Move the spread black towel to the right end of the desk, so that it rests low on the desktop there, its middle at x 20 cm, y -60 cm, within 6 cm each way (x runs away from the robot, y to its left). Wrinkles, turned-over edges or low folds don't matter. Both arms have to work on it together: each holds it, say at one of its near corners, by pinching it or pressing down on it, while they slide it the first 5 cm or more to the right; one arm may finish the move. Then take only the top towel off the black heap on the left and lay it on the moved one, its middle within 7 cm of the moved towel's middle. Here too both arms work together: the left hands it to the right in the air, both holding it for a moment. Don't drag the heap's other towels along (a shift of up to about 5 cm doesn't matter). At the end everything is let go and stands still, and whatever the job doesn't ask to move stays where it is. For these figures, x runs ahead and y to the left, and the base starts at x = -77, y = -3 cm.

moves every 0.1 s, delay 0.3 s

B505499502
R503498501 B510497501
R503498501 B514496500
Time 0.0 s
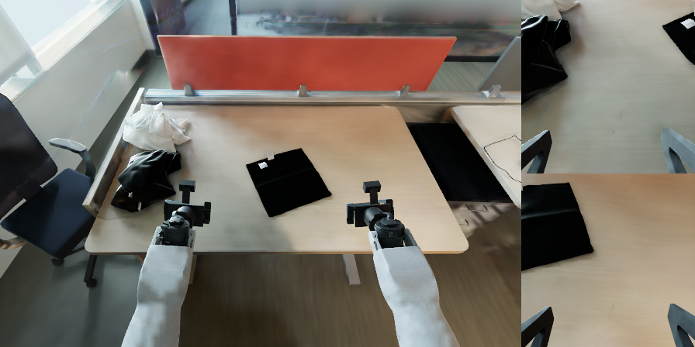C551 R583680360508559580599485501089e577650208 L443680360493562578599513499089e450650209 E500551

R502498501 B518495500
R501499501 B519494500
B519494500
B519494500
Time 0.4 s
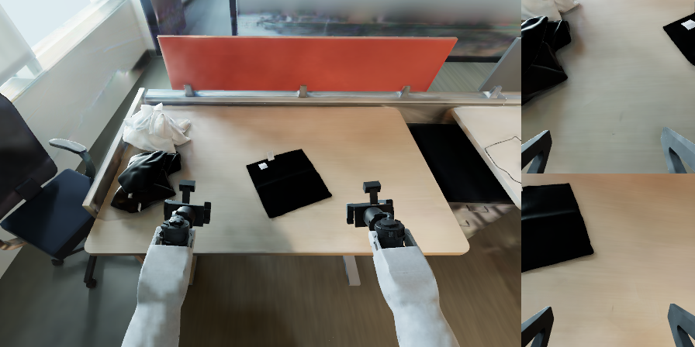C551 R584680361508559580599485501089e577650209 L443680361493562578599513499089e450650210 E500551

B519494500
B519494500
B519494500
B519494500
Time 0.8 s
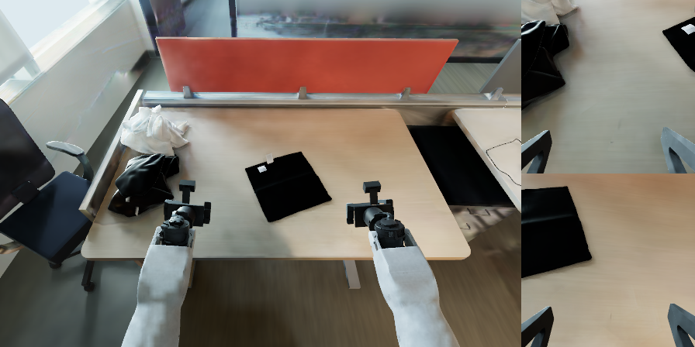C552 R583682362508559580599485501089e576652210 L442682363493562578599513498089e448652212 E500551

B519494500
B519494500
B519494500
B519494500
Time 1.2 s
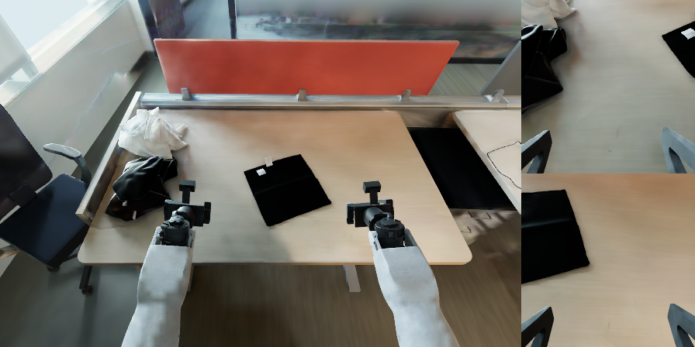C551 R588680368508559580599485501089e581650216 L448680369493562578599513498089e454651217 E500551

B519494500
B519494500
B519494500
B519494500
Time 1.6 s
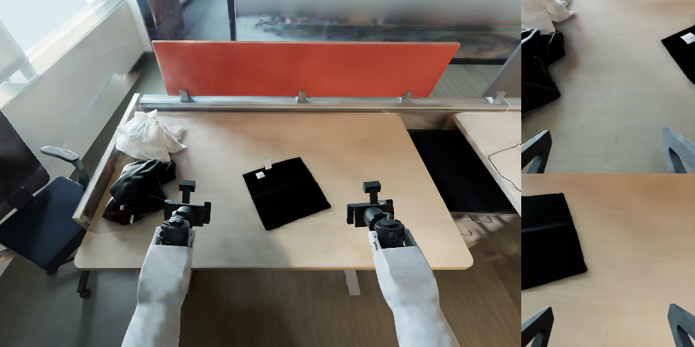C551 R584680362508559580599485502089e579651210 L444680362493562578599513499089e451651211 E500551

B519494500
B519494500
B519494500
B519494500
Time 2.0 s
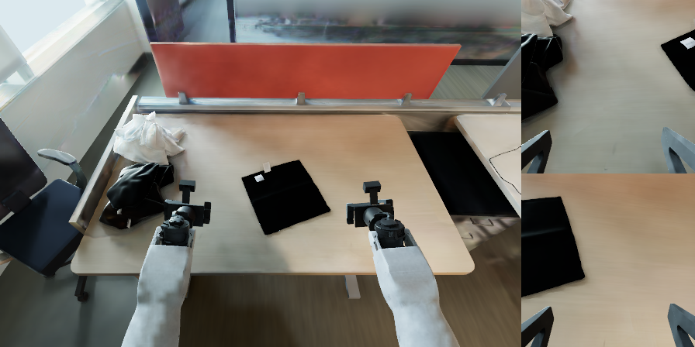C551 R582682365508559580599485502089e577653213 L442682364493562578599513499089e449653213 E500551

B519494500
B519494500
B519494500
B519494500
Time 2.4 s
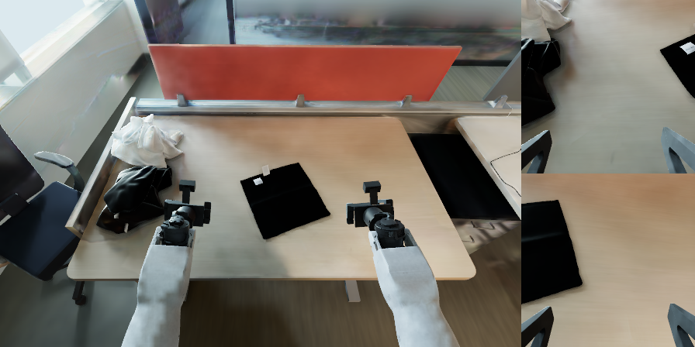C551 R584681367507559580599485502089e579652215 L444681366492562578599513500089e451652215 E500551

B519494500
B519494500
B519494500
B519494500
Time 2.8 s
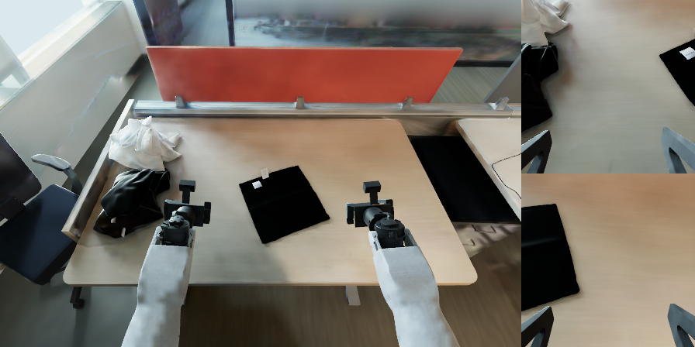C551 R584679369508559580599485501089e578650216 L444680369493562578599513499089e450650218 E500551

B519494500
B519494500
B519494500
B519494500
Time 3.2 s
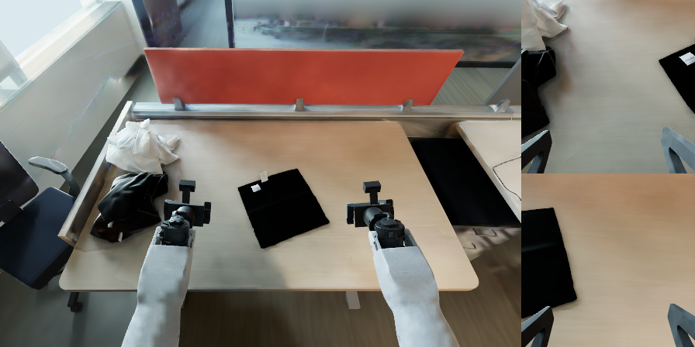C552 R586682361508559580599485501089e580653209 L446682362493562578599513499089e452653210 E500551

B520494500
B520494500
B520494500
B519494500
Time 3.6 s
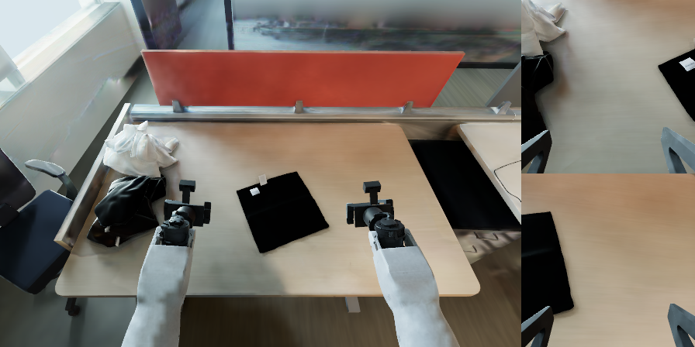C552 R586682364508559580599485501089e580653212 L446682364493562578599513499089e452653213 E500551

B519494500
B519494500
B519494500
B519494500
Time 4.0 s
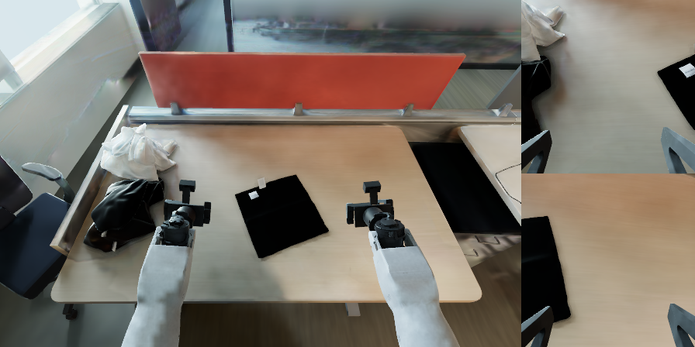C551 R584681364508559580599485501089e578652212 L443681363493562578599513499089e450652212 E500551

B519494500
B519494500
B519494500
B519494500
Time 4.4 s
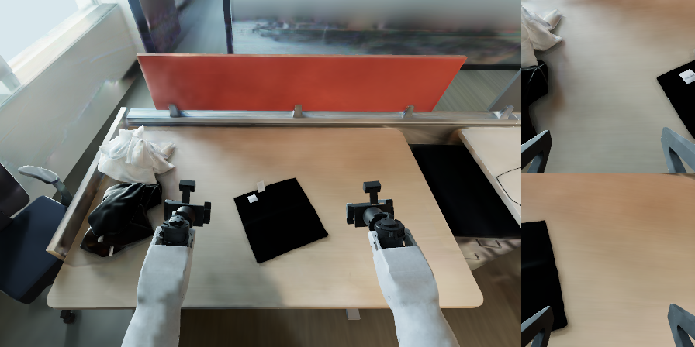C551 R584681366508559580599485502089e579652214 L444681366493562578599513499089e451652215 E500551

B519494500
B519494500
B519493500
B519493500
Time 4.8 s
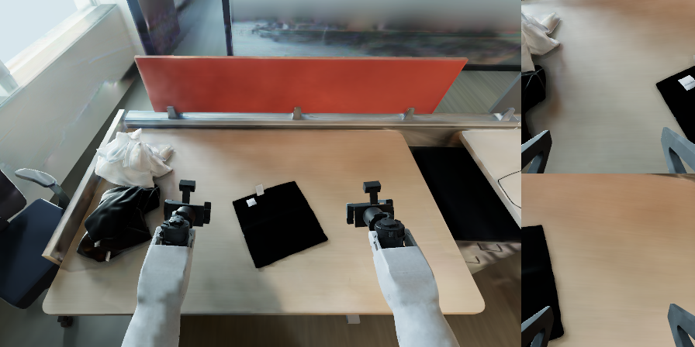C551 R584682361508559580599485501089e577653209 L443682361493562578599513499089e450653210 E500551

B519494500
B519494500
B519494500
B519494500
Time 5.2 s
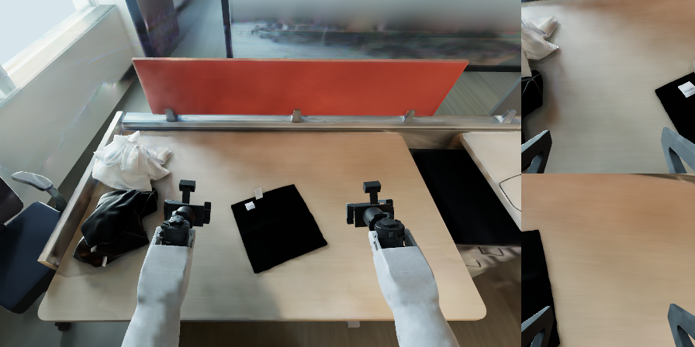C551 R584682365507559580599485502089e579652213 L444682364492562578599513499089e451652213 E500551

B519494500
B519494500
B519494500
B519494500
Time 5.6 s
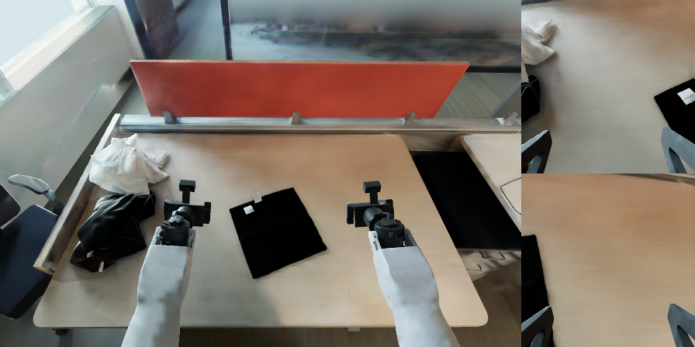C552 R582682361508559580599485502089e577653209 L442682360493562578599513499089e449653209 E500551

B519494500
B519494500
B520494500
B520494500
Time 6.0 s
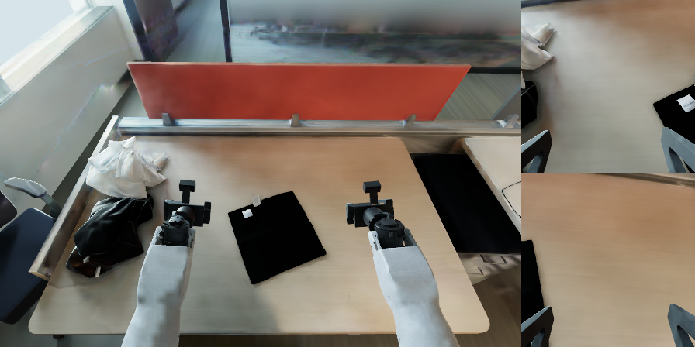C551 R584682366508559580599485501089e578652214 L444682366493562578599513499089e451653215 E500551

B520494500
B519494500
B519494500
B519494500
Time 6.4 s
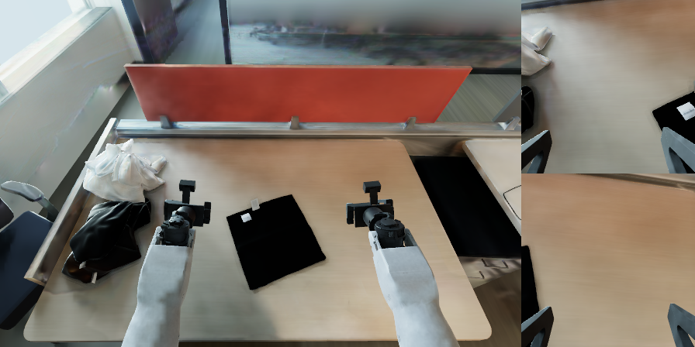C551 R584680362508559580599485502089e579650210 L444680362493562578599513499089e451650210 E500551

B514495500
B509496500
B505498500
hold
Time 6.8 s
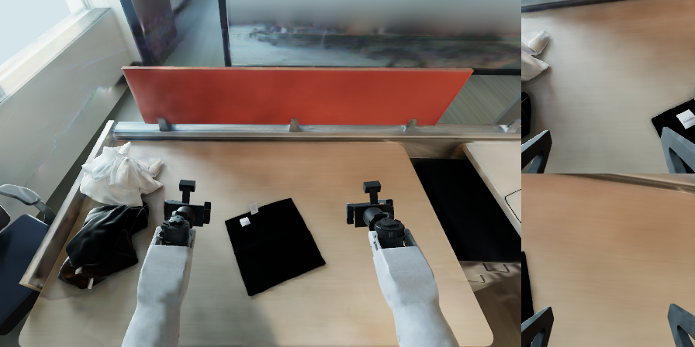C551 R587681364508559580599485501089e580652211 L446681364493562578599513499089e452652212 E500551

hold
hold
hold
R493506498499499500474 L507507497499501500463
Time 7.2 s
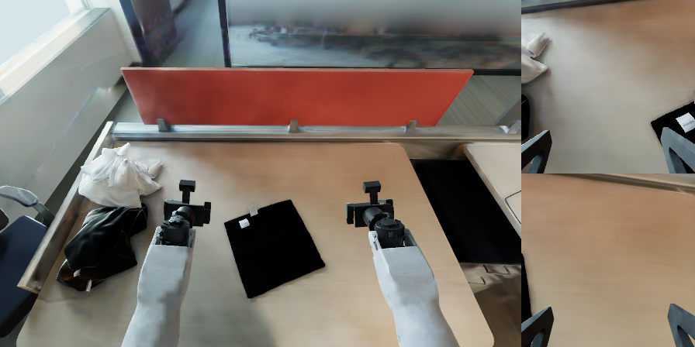C551 R585679363507559580599485502089e579650210 L444679362492562578599513499089e452650210 E500551

R487513497498498501474 L514514493498502499463
R473528493495496502487 L529528487495504498477
R463540489493494502500 L537541480493504498500
R455547486492492503500 L546548476493505498500
R455548486492493503500 L548548476493506497500
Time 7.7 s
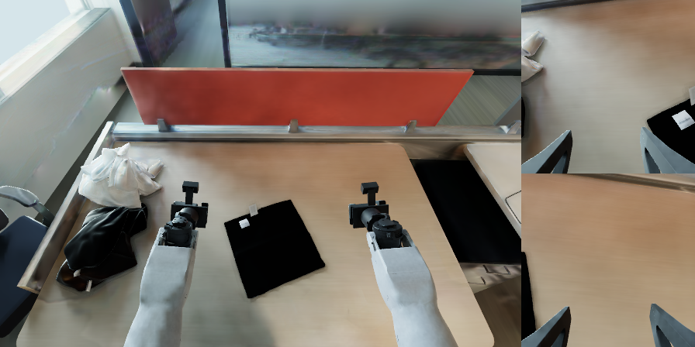C551 R581683362505561579599486504061e579650210 L448683360495564577599512497049e453650209 E500551

R458548486492493503500 L545547476492505497500
R456547487492493503500 L543546478493505498500
R456546487492493503500 L545545478493505498500
R456544489492493503500 L546546477493506498500
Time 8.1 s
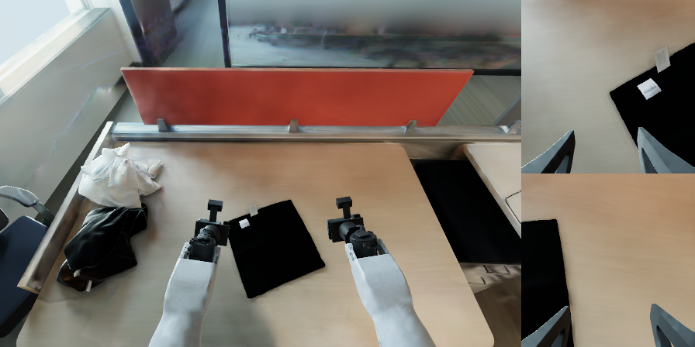C551 R565700356496569572598490515062e576650210 L466700352502571571599508488051e458650206 E500551

R457542490493493503500 L546545478493505497500
R458541491493494502500 L543544479493505497500
R469531494495495502500 L533532485495504498500e506500506
R477520496497496502500 L523519492497503499500e501500507
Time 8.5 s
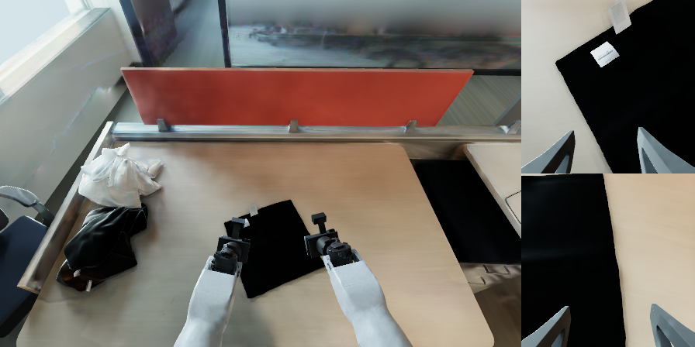C551 R546722349485577562596497527062e571650212 L485720342510578562598504479051e464650205 E500551

R491507500 L509506501
R497501501 L499500504
L497499504
hold
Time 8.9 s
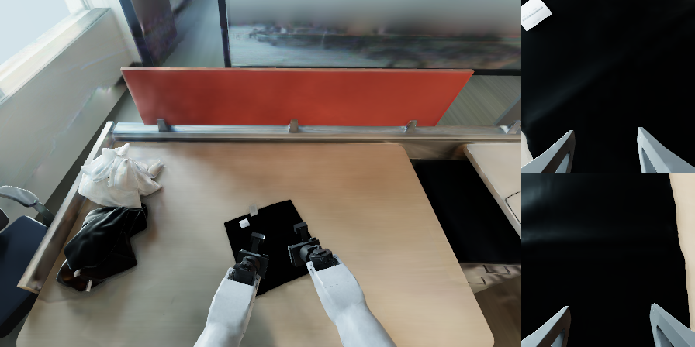C551 R535731347480580556595501532062e567650216 L498731337516581556597500474051e467650206 E500551

hold
hold
hold
hold
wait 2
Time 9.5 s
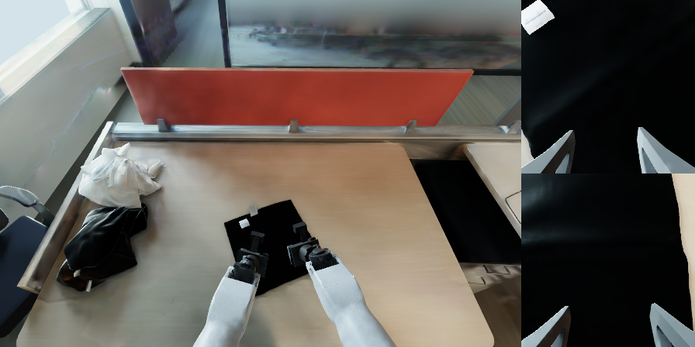C551 R535731347480580557595501532062e567650216 L497730338515581557597500475051e467650207 E500551

R501511499 L499510499
R501522497 L499521497
R502523493 L498523493
R502517491 L499517490
R501511491 L499510490
R502509489 L499509489
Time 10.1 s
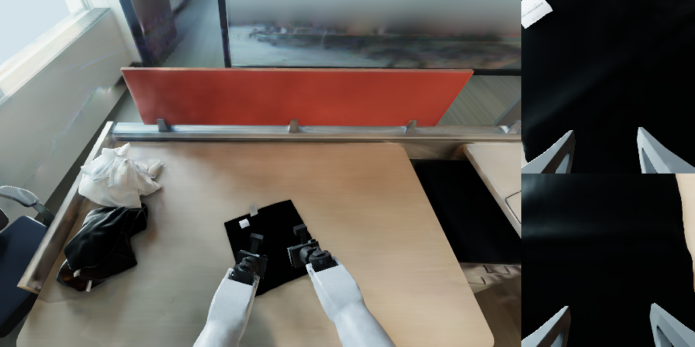C551 R537737346480580557595501533062e567650217 L496737337515581557597500475051e467650208 E500551

R503510488 L498510487e491500494
R504512486 L496512485e490500493
R503510488 L495509490
R502509490 L497507492
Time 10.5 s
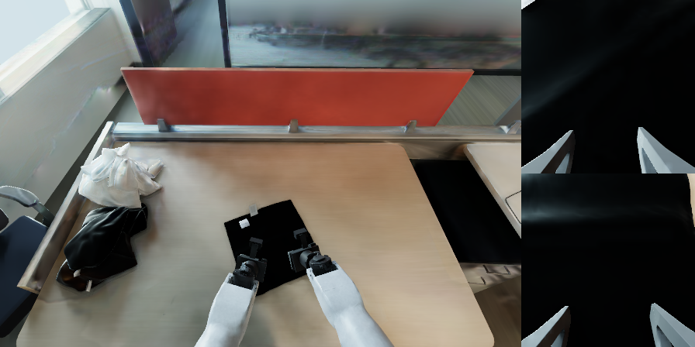C551 R536739345479579558595501533062e567650217 L496738335515580558597500475051e466650207 E500551

R503509490497501499500 L498506492
R502508491497501499500 L498506492
R503508490497501499500e505500498 L498506492
R503508491497501499500e505500498 L498506493
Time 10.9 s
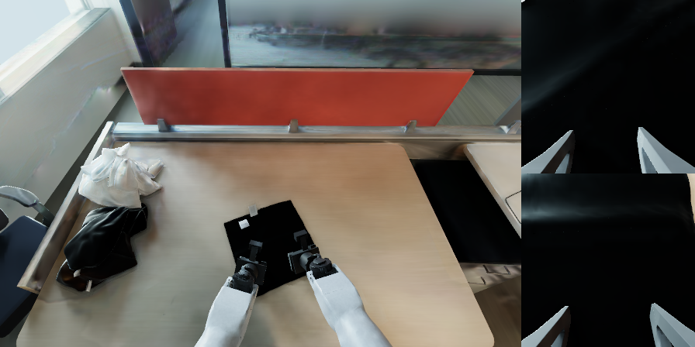C551 R536739344479578559594501533062e567650216 L496739334515579559597500475051e464650206 E500551

R504507493 L498506493
R503507493 L498505494
R502506493 L498505494
R502506494 L499504495
R503505495 L499504495
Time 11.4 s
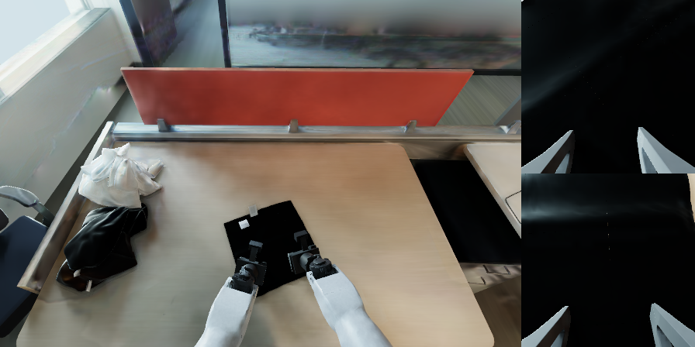C551 R536739344479578559595501532062e568650216 L496739334515579559597500475051e464650206 E500551

R503505495 L499504496
R503505495 L499503497
R503505496 L499503497
R503505495 L499503497
R503505496 L499503497
R503505496 L499503497
R503505495 L499503497
R503505495 L499502498
R503505496 L499502498
R503505495 L499503497
R503505495 L499503497
R503505495 L499502498
R510504496 L506507498
R516504496 L512511498
R530504497 L528510499
R543505497 L538509498
R554505499 L549509495
R559506499499501497500 L555510492497501498500
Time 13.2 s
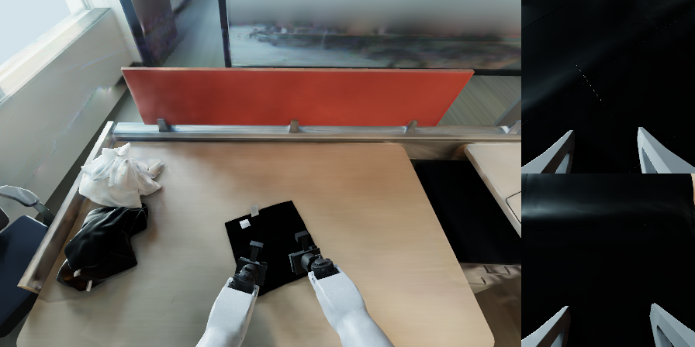C551 R538739343478578558594503533062e570650215 L496740335514579560597501475051e466650207 E500551

R541506498499501496500e520498499 L538510490497501498500e506499509
R540506498499502496500 L538510489496502498500e504499510
R524506496e511499499 L524510490496503498500e498500508
R513505496e506499499 L512509492497501499500e494500506
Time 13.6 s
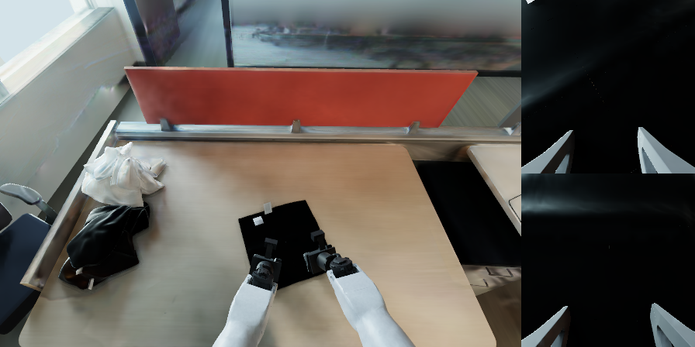C551 R555739344478578558594502533062e578650215 L513739337512578561598503478051e473649211 E500551

R524505497 L525509491497501498500
R521505497e510499500 L522509492497502498500e502499508
R535504498 L522492491497501499500
R528504498e511498500 L516492490496501499500e497500498
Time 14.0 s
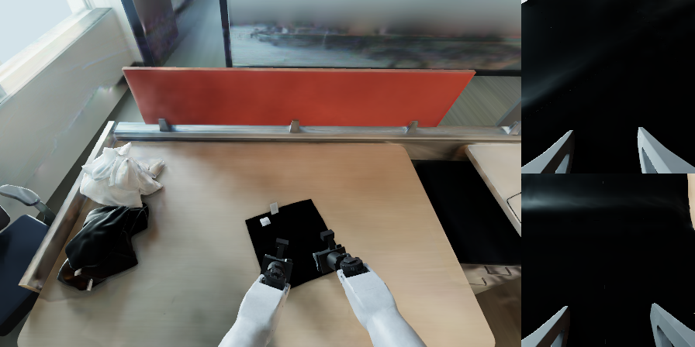C551 R560739344478578558594502533062e582649216 L518740337512578561597503477051e473649214 E500551

R519505498499502498500e506499500 L512495493e493501501
R528505499500503498500 L512478503501499500500
R544504500500506498500 L504459510502498502500
R562504500499509497500 L504444514504498501500
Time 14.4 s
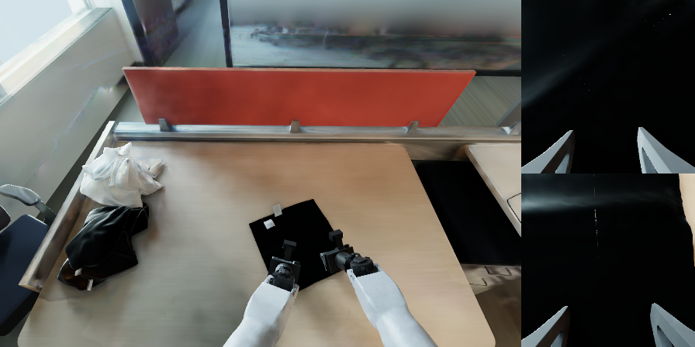C551 R568740345478579558594503533062e586649216 L525739333514581557597501476051e473649213 E500551

R566504499499510497500 L482446524506498500500
R558505499499509498500 L457455529506497501500e466502502
R552505499499509498500 L436465531506496502500e456501505
R552505499498509498500 L430468530506497503500
